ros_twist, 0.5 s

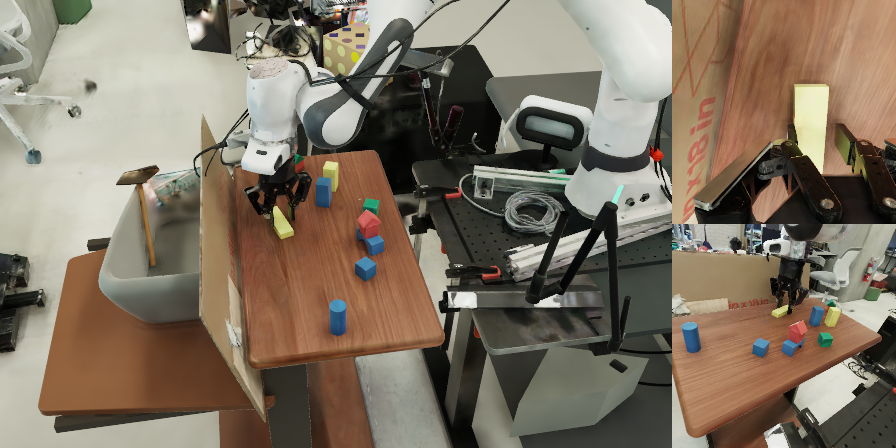R 675 -22 19, -1 0 -100, -94 -33 1, 42. Camera 679 1067 913, -8 -76 -64, -99 11 0

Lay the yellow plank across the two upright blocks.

twist: {linear: {x: 0.000, y: -0.001, z: 0.000}, angular: {x: 0.01, y: -0.01, z: 0.00}}
gripper: {position: 0.000}
